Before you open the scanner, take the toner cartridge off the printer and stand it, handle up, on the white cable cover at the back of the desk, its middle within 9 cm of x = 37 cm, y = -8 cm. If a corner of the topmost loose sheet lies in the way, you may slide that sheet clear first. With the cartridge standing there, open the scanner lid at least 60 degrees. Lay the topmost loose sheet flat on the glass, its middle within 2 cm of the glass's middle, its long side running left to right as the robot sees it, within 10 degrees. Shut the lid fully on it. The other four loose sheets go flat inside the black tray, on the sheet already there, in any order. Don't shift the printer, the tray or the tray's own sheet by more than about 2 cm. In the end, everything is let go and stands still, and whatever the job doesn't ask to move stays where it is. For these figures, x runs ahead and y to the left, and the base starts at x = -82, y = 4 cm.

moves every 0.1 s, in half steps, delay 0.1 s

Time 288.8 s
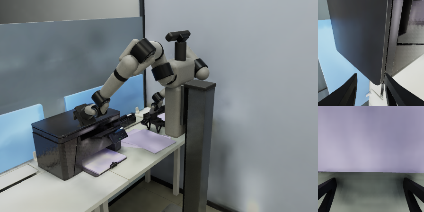C520 R491711694501600500425501566088e552602700 L399636560438564545552577462036e485544521

hold
R499504498
R499502498
R494500499498496501500
R490496500498494501500
R479490499500488500500
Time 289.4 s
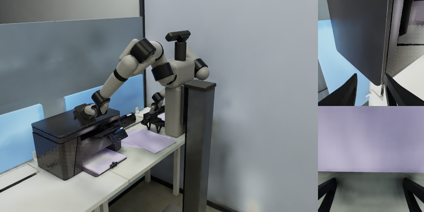C520 R491711694501600500425501566088e552602700 L399636560438564545552577462036e485544521

R466488498501482502500
R458484495498478501500
R465494494499478498500
R472502496500480497500
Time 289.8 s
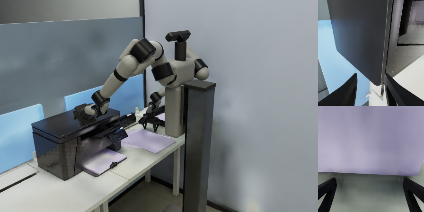C520 R484710695499600500418499557088e549602700 L399636560438564545552577462036e485544521

R471506492499480496500
R470502488498480497500
R469498486499480498500
R471500485500480497500
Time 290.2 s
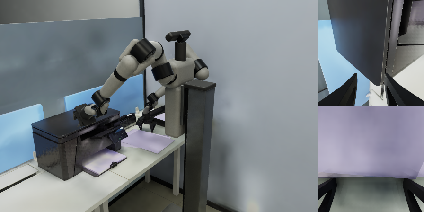C520 R477711694499600500411499545088e544603699 L399636560438564545552577462036e485544521

R472504484500480497500
R469502483499478498500
R465500481499474498500e468500492
R472498484500482497500
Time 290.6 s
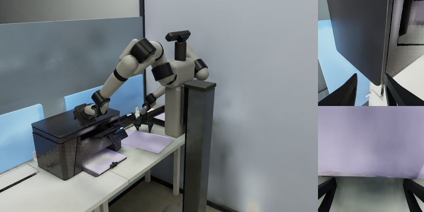C520 R472711692500600500406500534088e540603698 L399636560438564545552577462036e485544521

R483502481499488498500
R486506485499488498500
R485500487500488500500
R482498483500490500500e486502495
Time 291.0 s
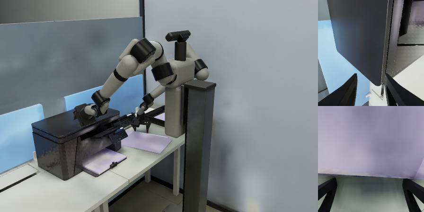C520 R469711691500600500404500527087e537604697 L399636560438564545552577462036e485544521

R485498484499492498500
R491498489499492498500
R494502495500492497500
R498502497500494497500
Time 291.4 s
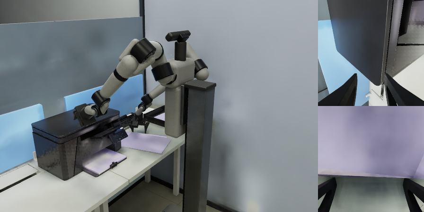C520 R466711689499600500402499521089e535604697 L399636560438564545552577462036e485544521

hold
R499500498
hold
R499494498
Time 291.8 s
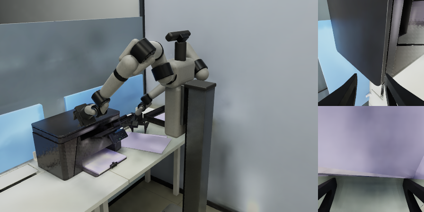C520 R465711689500600500402500520088e534604697 L399636560438564545552577462036e485544521

R500500500
hold
R502498499
R503496500
R503494500
R504494499
R506496501
R504496499
R506496501
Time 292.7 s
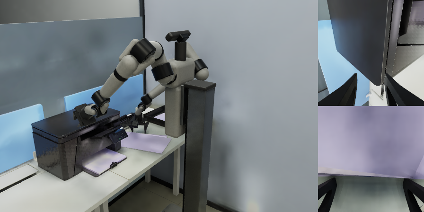C520 R465711688500600500402500520088e534604697 L399636560438564545552577462036e485544521

R506496501
R504496502
R504496505
R504498505
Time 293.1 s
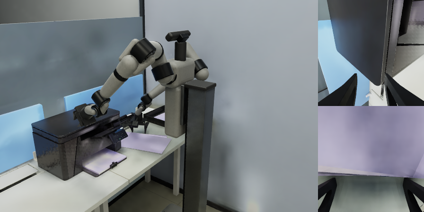C520 R465711688500600500402500519088e534604697 L399636560438564545552577462036e485544521

R502498503
hold
hold
R501492502
